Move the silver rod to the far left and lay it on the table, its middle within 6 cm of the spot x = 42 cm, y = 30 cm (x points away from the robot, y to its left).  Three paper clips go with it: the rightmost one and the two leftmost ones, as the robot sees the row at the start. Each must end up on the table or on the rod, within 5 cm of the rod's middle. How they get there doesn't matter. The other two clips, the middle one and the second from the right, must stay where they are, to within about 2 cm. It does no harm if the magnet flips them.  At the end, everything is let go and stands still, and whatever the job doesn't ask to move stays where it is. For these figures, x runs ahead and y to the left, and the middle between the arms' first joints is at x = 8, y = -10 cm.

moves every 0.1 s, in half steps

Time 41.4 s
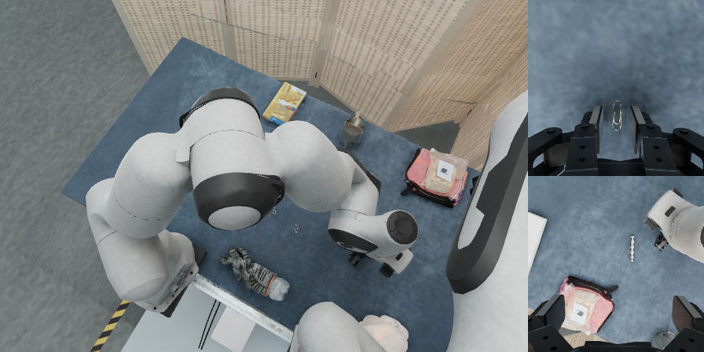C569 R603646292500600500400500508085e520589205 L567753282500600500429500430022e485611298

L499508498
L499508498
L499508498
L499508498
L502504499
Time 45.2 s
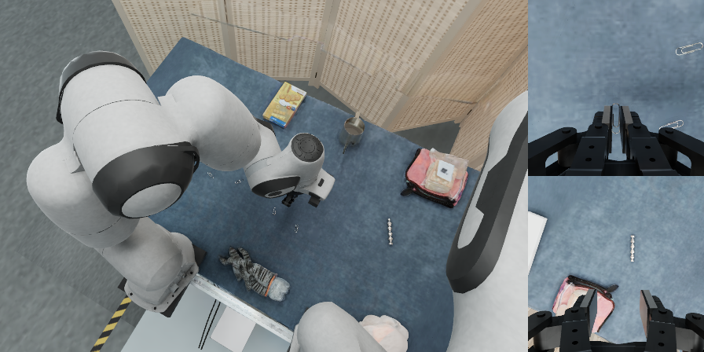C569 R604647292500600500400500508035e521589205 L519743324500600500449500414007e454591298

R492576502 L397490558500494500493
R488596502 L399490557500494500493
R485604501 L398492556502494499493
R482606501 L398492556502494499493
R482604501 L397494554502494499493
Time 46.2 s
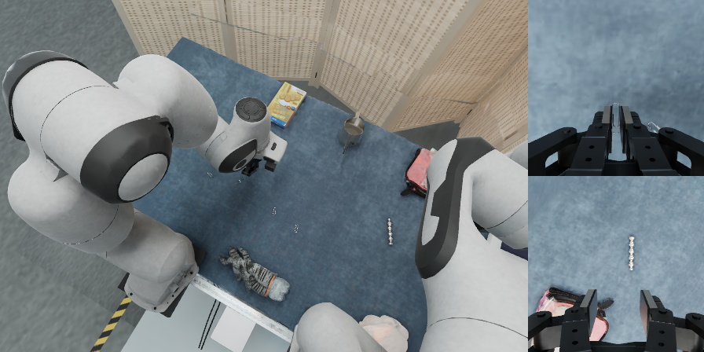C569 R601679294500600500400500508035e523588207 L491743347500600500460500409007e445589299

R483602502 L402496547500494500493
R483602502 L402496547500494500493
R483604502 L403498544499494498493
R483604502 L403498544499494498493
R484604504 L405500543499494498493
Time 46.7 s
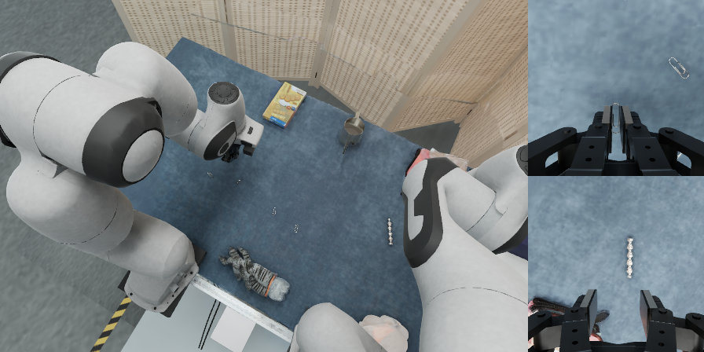C569 R599698295500600500400500508035e527586212 L475743358499600500465500406007e441589301

R484604504 L407502542501492497493
R484602504 L410504545501492497493
R484604504 L413506545499494498493
R485604506 L414508547499494498493
R485604506 L415510549497494499493
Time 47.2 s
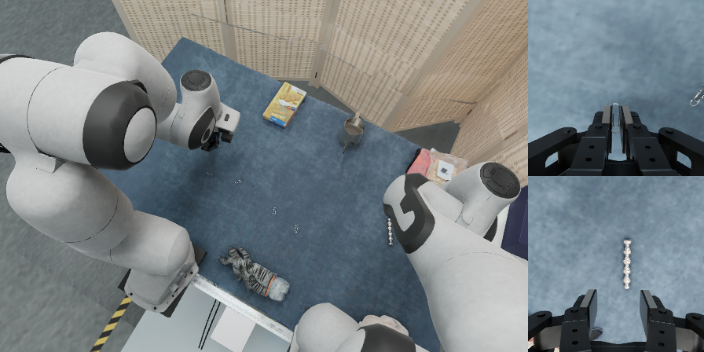C569 R597716296501600500400501508035e535585221 L459743367499600501471501404007e437589304

R487604505 L418512545497494499493
R489604504 L423512542497494499493
R490586503 L438512529
R494570501 L452510521
R498554501 L464510513496498497493
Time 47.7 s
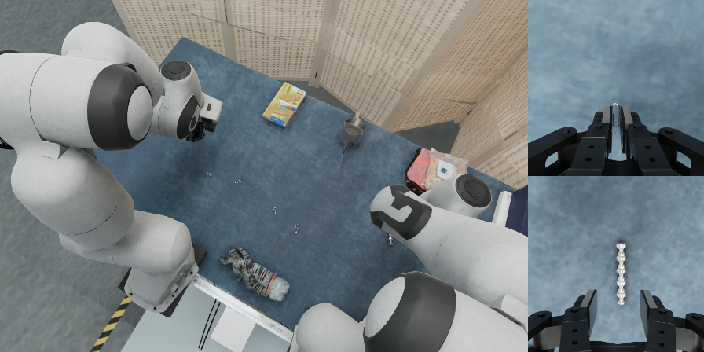C569 R595733296500600501400500509035e547586233 L447744376499600502475501403007e434591309

R500542500 L469508510
R500538500 L469512510
R502536499 L468514508
R502536499 L472522506
R504536498 L475526505
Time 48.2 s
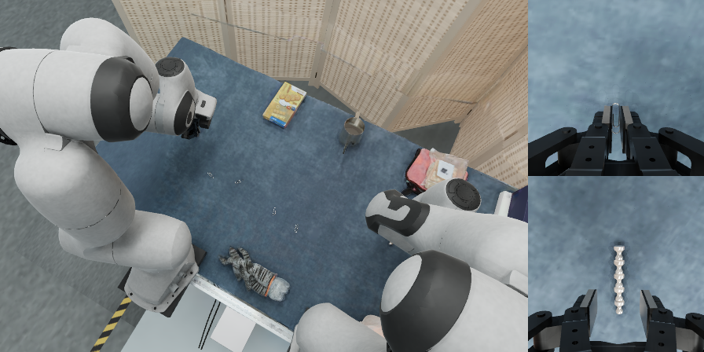C569 R594739297500600500400500509035e552588238 L442745379499600501477501403007e433592312

R504528500 L482524501
R506526499 L487524501
R508522498 L490524499
R509522500 L490524499
R511518499 L491518496
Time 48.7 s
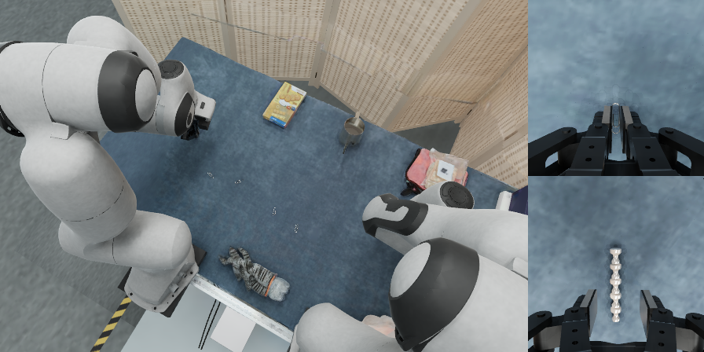C569 R593744297500600500400500509035e555590242 L441750379499600501477500403007e434594316

R511514499 L491520496
R512510500 L491520496
R512506500 L491516496
R512504500 L491512496
R511502499 L492506498
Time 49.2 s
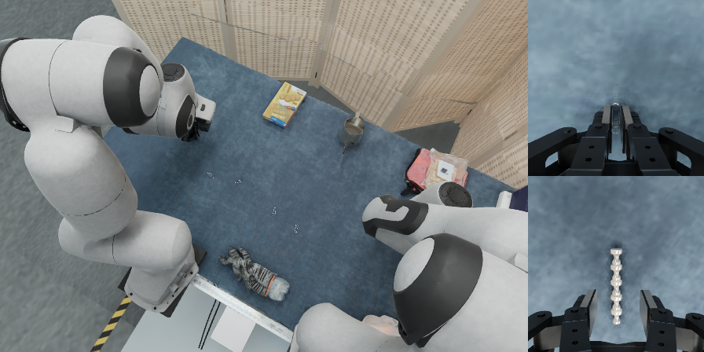C569 R594745297500600500400500508035e557590243 L441752379499600500477500403007e434595319

R510502497 L492504498
R506502499 L494502497
R504502498 L498500496
L503500496
L504500495
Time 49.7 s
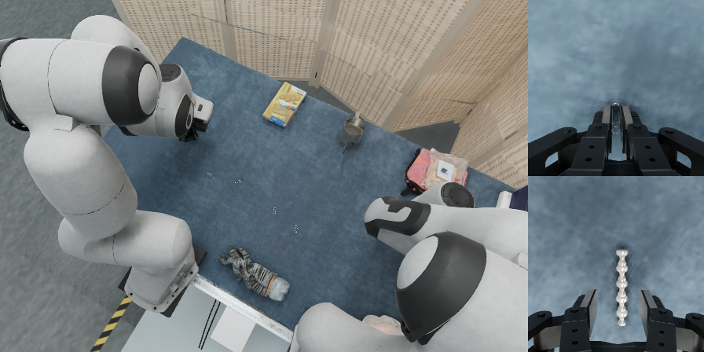C569 R595745296500600500400500508035e558591243 L440752379500600500476500403007e434596319

L504500495
hold
hold
hold
hold
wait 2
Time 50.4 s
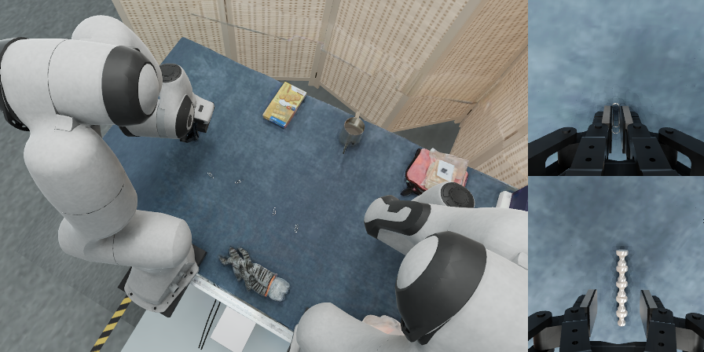C569 R595745296500600500400500508035e558591243 L440753379500600500476500403007e434596319

hold
hold
hold
R498508501 L498496501500498500515
R496516502 L498496501500498500515
R496526500 L500480500500500500515
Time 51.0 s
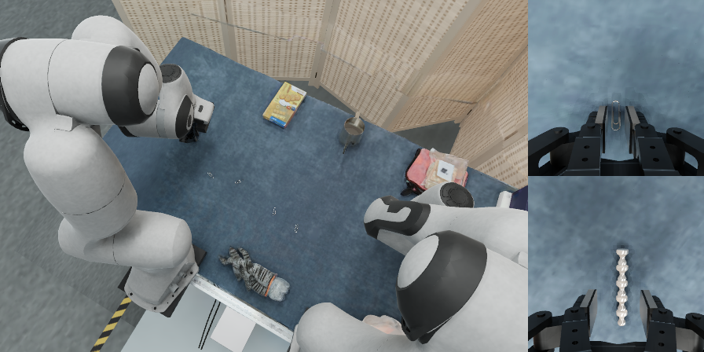C569 R595746297500600500400500508035e558591244 L440753379500600500476500403019e433595319

R495532498 L500466500500500500507
R495532498 L500442500
R496528500 L500428496
R496524502 L499424494
R498518505 L499430489
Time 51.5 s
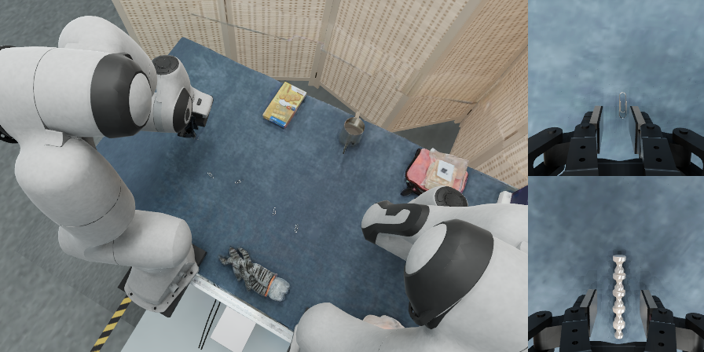C569 R594750296500600500400500508035e561593247 L440745381501600501476502403022e433592312

R500514504 L498448488
R501512506 L497458486
R500510504 L497466486
R500510504 L495468487
R500510504 L496470489
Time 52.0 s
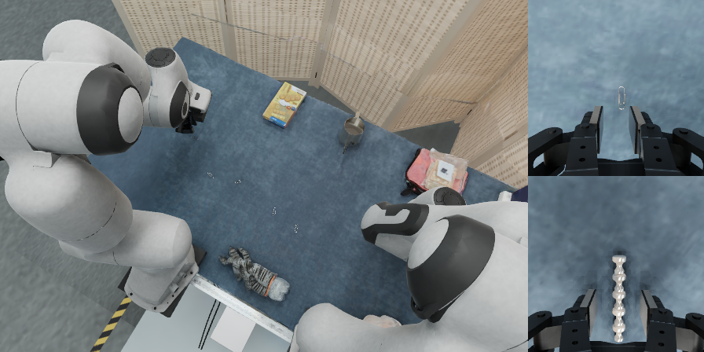C569 R594752296500600500400500508035e562594248 L440738380501600502476502403022e432589305

R500510504 L496470489
R500510504 L496470489
R499510503 L496472489
R499508503 L494478489
R499506503 L494484489
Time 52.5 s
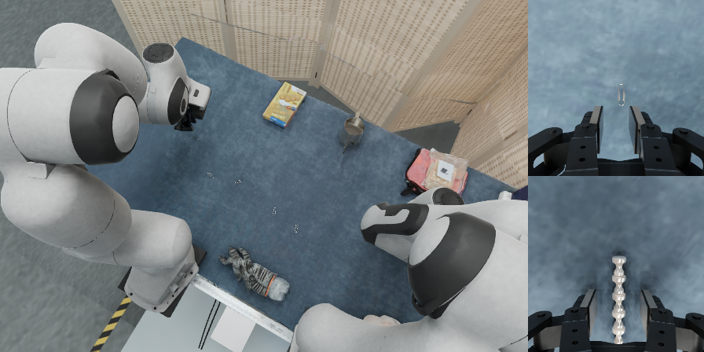C569 R594753296500600500400500508035e563594249 L441735380501600502476502403022e431588302

R500506504 L494488489
R500504504 L494492489
R500504504 L494492489
L495492491
L497494495
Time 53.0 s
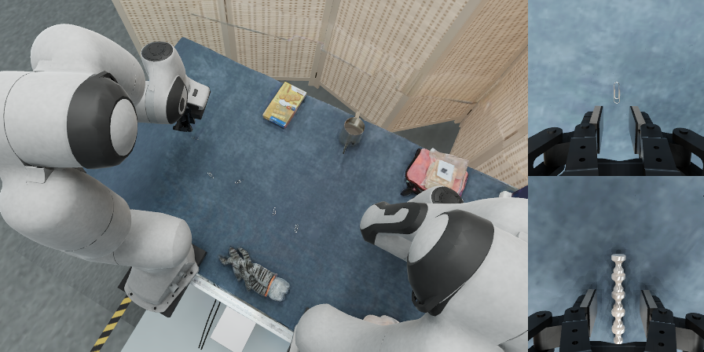C569 R594753297500600500400500508035e563595250 L440734379501600500476501403022e431588300

L501496497
hold
L504502498
L504502500
hold
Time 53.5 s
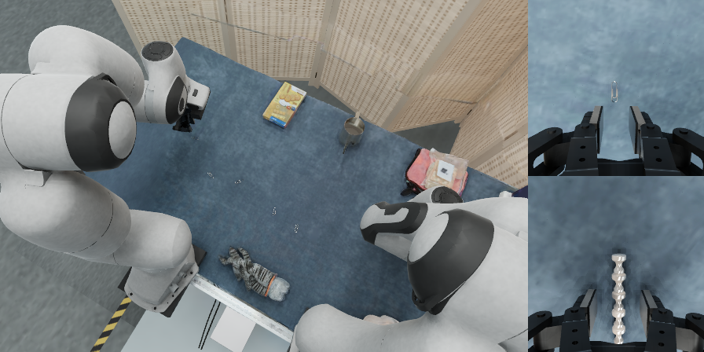C569 R594753297500600500400500508035e563595250 L440733379500600500476500403022e431588299

hold
hold
hold
hold
R499498498500500500464 L485486493
R499498498500500500464 L469470485
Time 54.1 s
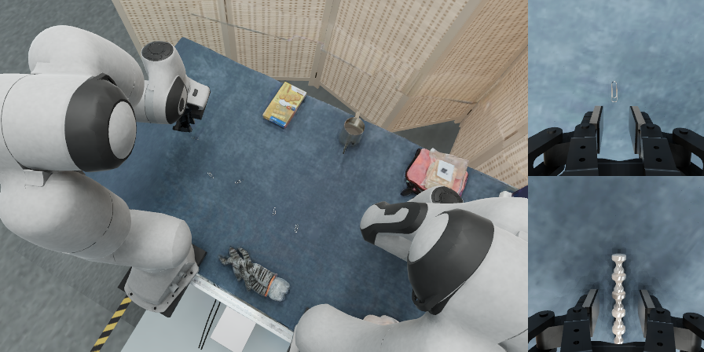C569 R594753297500600500400500508028e563595250 L439733379500600500476500403022e430587298

R499498498500500500467 L452450474
R499498498500500500476 L441434466
R499498498500500500486 L432424460
R499498498500500500489 L430422456
R499484498500496500489 L429422454
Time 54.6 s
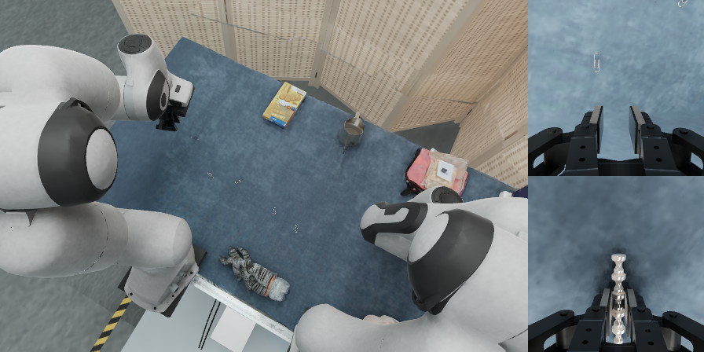C569 R594753297500600500400500508011e563595250 L431724375500600499478499402022e427585287

R499468498500492500489 L431424453502506499500
R489442504500484500490 L433424452502506499500
R478420505498476501490 L434426454502506499500
R455418513498474501490 L434426454502506499500
R435424519498472501490 L435428456504506498500
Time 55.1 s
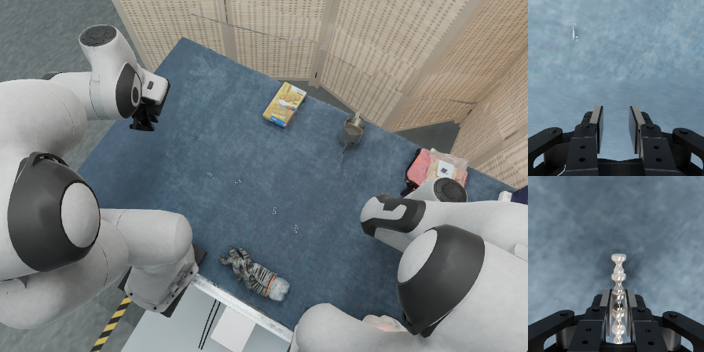C569 R593747300500600500400500500011e559592245 L419711368500600499479499402022e425586268

R416448521498472501490 L435428456504506498500
R405468522498472501490 L435430456504506498500
R400484525499472503490 L435430456502508499500
R401490527497472504490 L433430457503508501500
R404492530497472504490 L435428460503508501500
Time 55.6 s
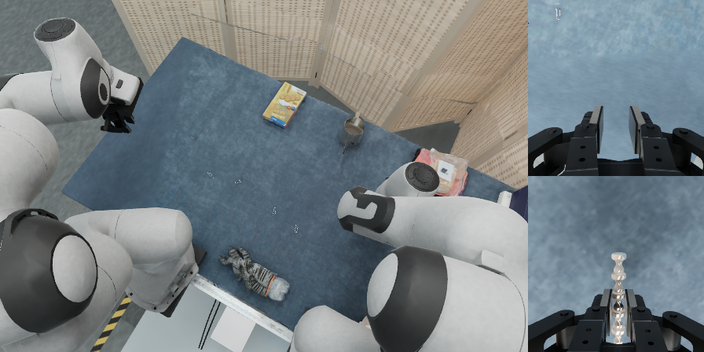C569 R578741307501600501402501483011e550589242 L407699360500600499479499402022e425590252

R407492530496472502490 L434426463502506499500
R408492532498472501490 L443436472502506499500
R410492536498474501490 L454448478502506499500
R410492540498474501490 L464460483500506500500
R412494544496474502490 L469468485500508500500
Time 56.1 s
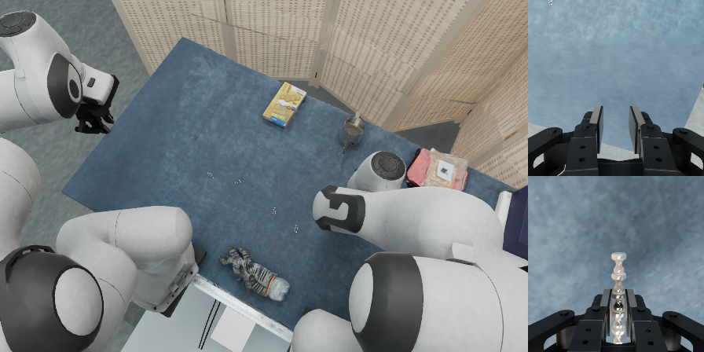C569 R561740314500600502406501465011e546589244 L398689355500600501479501402022e427594242

R412496544496474500490 L471470489500508500500
R411500546496474500490 L471470489500506500500
R410504547496474500490 L470470487500506500500
R410506547495474503490 L470468487500506500500
R410506547495476503490 L470468487500506500500
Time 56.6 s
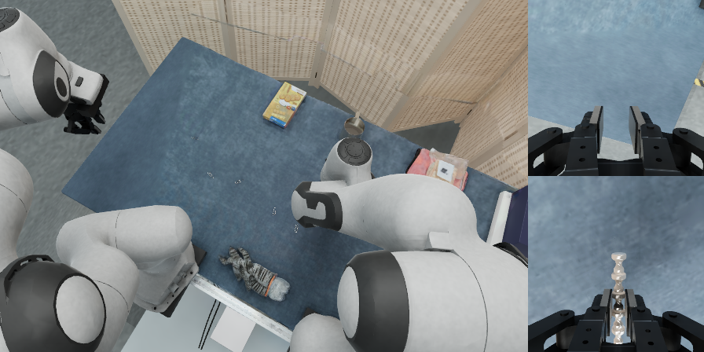C569 R545739322501600502414502450011e544590247 L394685353500600501479501402022e428596240

R411506549494476501490 L470468487500506500500
R411506549494474501490 L475474491500508500500
R409506550494474501490 L481482494500508500500
R409506550494474501490 L487488498497508499500
R409506550494474501490 L490490499497506499500
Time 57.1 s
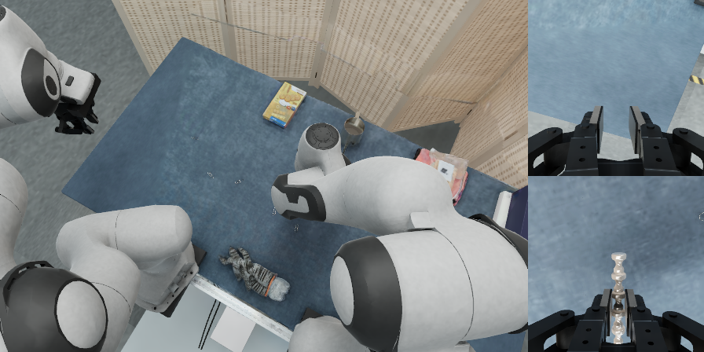C569 R527739331501600502424502435011e542592254 L392682351500600501479501402022e428596238

R408508548494474501490 L491492500497506499500
R408508548494476501490 L491492500498506501500
R408508548496476500490 L492494502
R409508550496474500490 L494496501
R408506548496474500490
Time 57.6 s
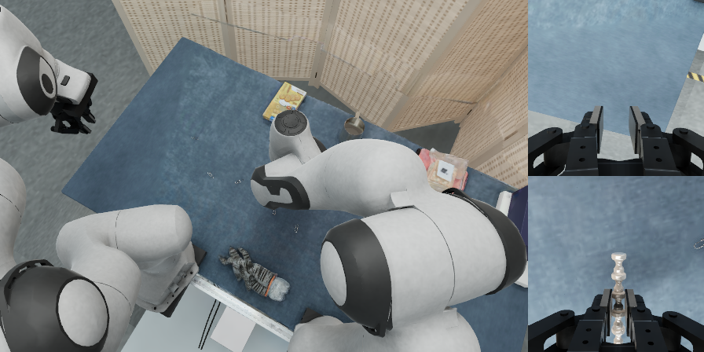C569 R511739339500600502436502423011e540596261 L390681351500600501476500403022e429596238

R408506548494474501490
R408506548494474501490 L504500503
R406508549494474501490 L504500503
R406508549496472500490 L505500502
R406508549496470500490
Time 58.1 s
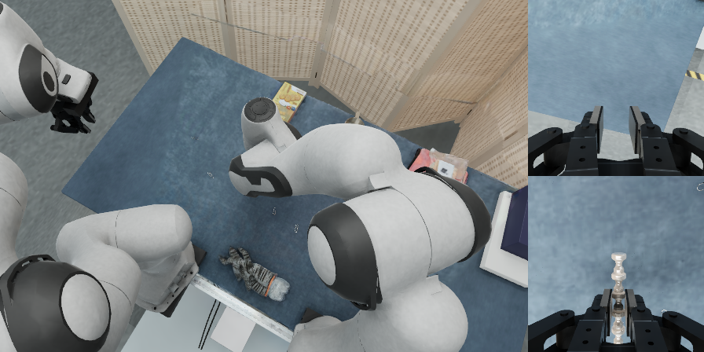C569 R496739347500600502447502415011e537600268 L390681351499600500476499403022e429596239

R408508548495470498490
R408508548493470499490
R406508549494470501490
R406508549494470501490
R406510549496470500490
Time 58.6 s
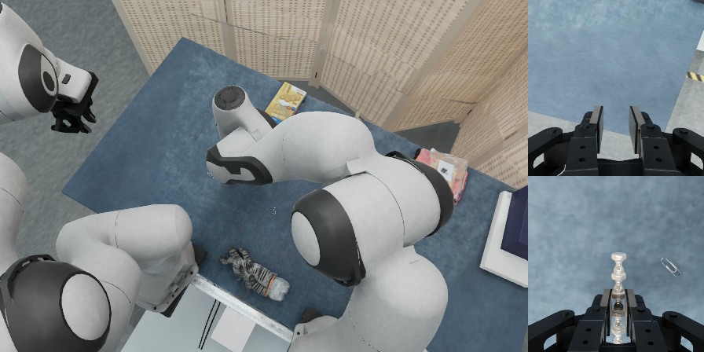C569 R478739355500600502464502407011e532607276 L390681351500600500476500403022e429596240

R405514547496470500490
R405522547496476500490
R404528546494482501490
R409538546493488499490
R411544546495492498490
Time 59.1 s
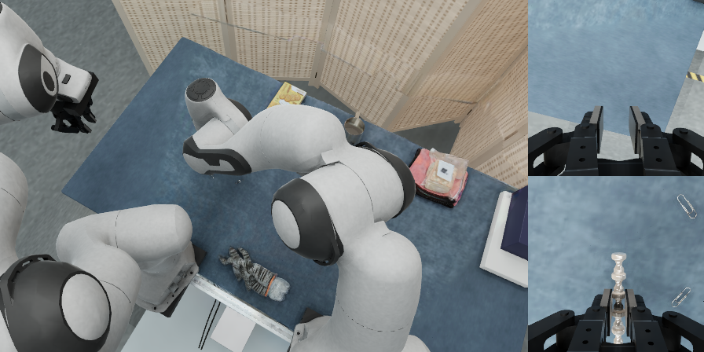C569 R461742361499600501474501403011e526617283 L390681351500600500476500403022e429596240

R414550547495494498490
R415550544
R440538535
R453528530
R463520527
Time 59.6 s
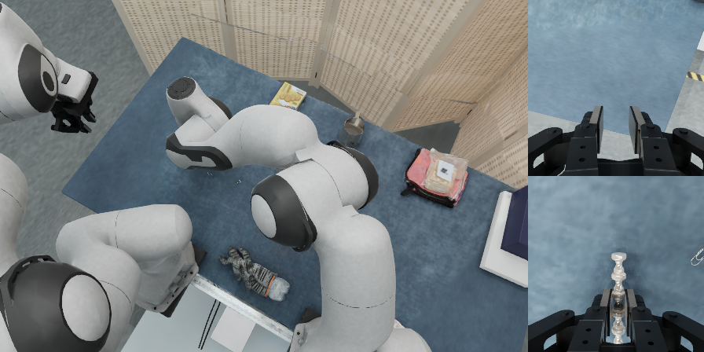C569 R450749366499600500477500403011e519627289 L390681351499600500476500403022e429596239

R468512524
R467508523
R465508519
R464506517
R466506517
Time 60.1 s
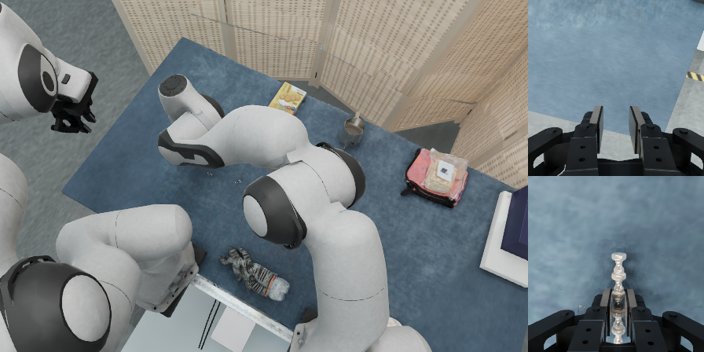C569 R444750369499600500477500403011e515632290 L390681351499600500476500403022e429596239

R467506516
R475504513 Le491502496
R477506512 Le491502496
R479506512
R482506510
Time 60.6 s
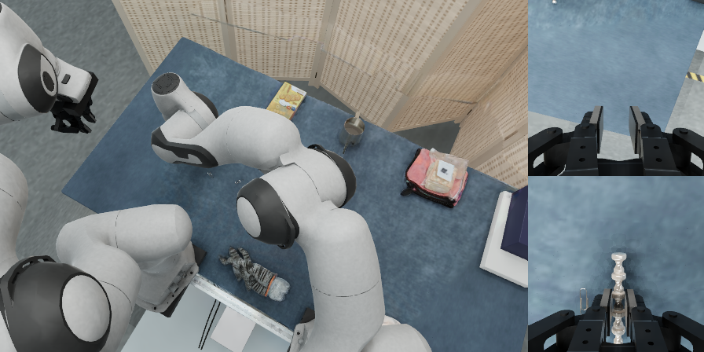C569 R440751371499600501477500403011e512636291 L391681351500600500476500403022e429596239

R484512509
R488516507
R491514505
R493510504 L497502499
R495504503 L496500497
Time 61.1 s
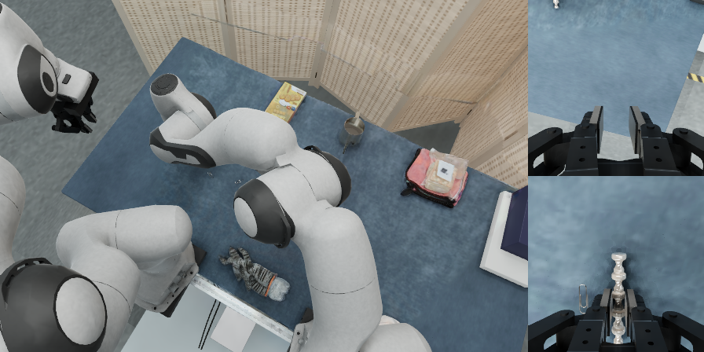C569 R438753372499600500477500403011e511638292 L391681351500600500476500403022e428596239

R495500503
R496500502
hold
hold
hold
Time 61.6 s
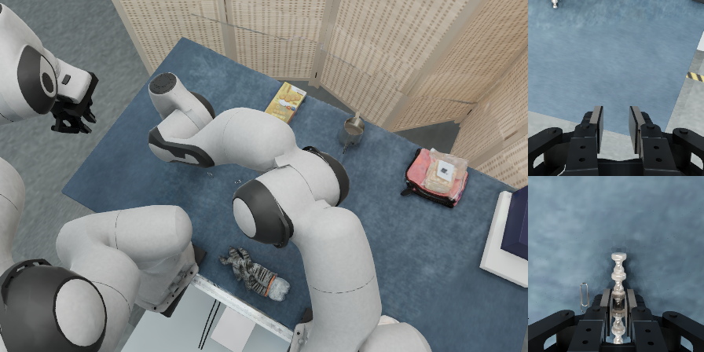C569 R438753372500600500477500403011e510639292 L391681351500600500476500403022e428596239

hold
hold
hold
hold
hold
hold
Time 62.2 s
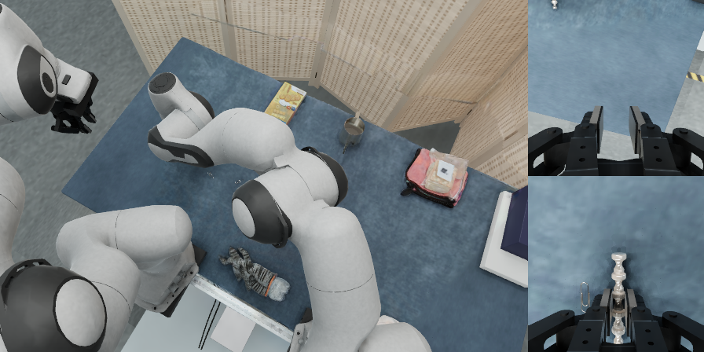C569 R438753372500600500476500403011e510640292 L391681351500600500476500403022e428596239

R499496498501500502514
R501496497500500500514
R501480497500510500514
R503466496500518500507
R517454477502532499500
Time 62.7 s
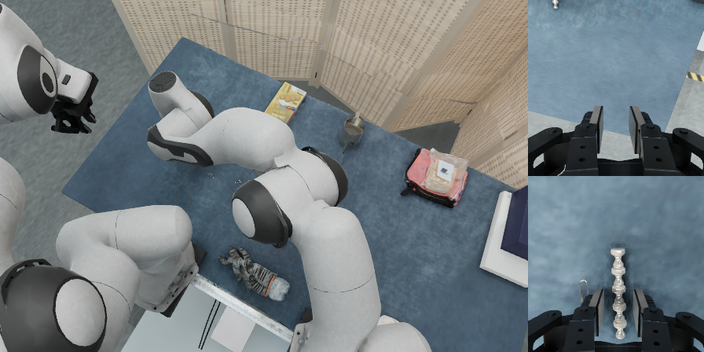C569 R437752372499600499471499404025e510638291 L391681351500600500476500403022e428596239

R531448456502542499500
R548458430501550497500
R559470413501552497500
R570482403501554497500
R574486398502554499500
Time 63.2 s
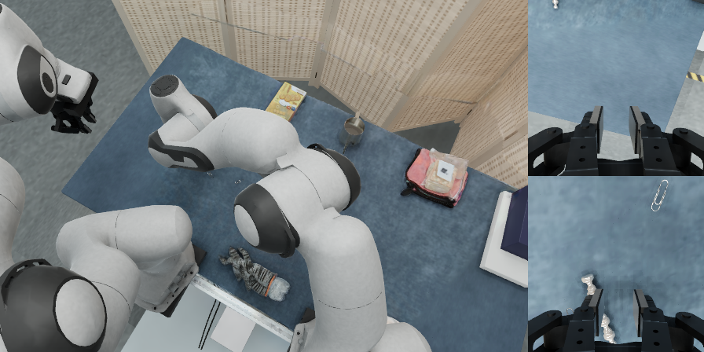C569 R442747363500600498443499418025e512628287 L391681351500600500476500403022e428596239

R572488403504550498500
R567486411504544498500
R557486425504536500500
R548486437503528501500
R541490446503522501500
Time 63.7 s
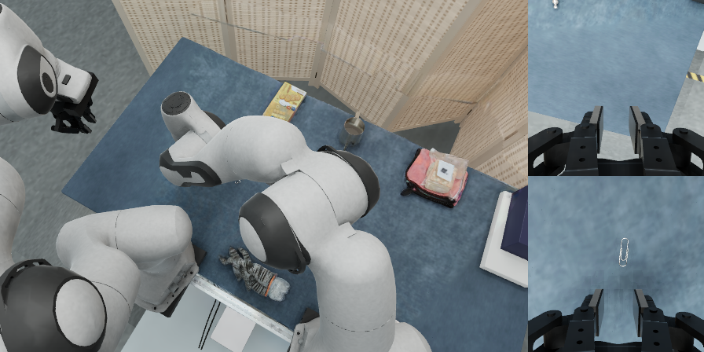C569 R450747352500600499425499434025e515618281 L391681351500600500476500403022e428596239

R535494451503518501500
R531502456503512501500
R528508460503506501500
R523514467
R520520473
